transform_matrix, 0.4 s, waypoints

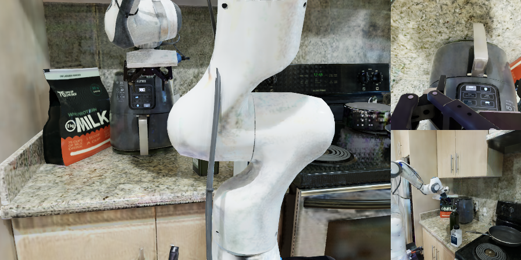R 544 173 275, 49 1 -87, -7 100 -2, 87. Camera -454 139 398, 96 -11 -25, -12 -99 0
matrix: -0.871 -0.067 0.486 0.544 -0.070 0.997 0.011 0.173 -0.486 -0.025 -0.874 0.275; gripper: 0.087

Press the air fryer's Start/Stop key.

matrix: -0.868 -0.055 0.493 0.576 -0.049 0.999 0.025 0.185 -0.494 -0.002 -0.869 0.272; gripper: 0.088
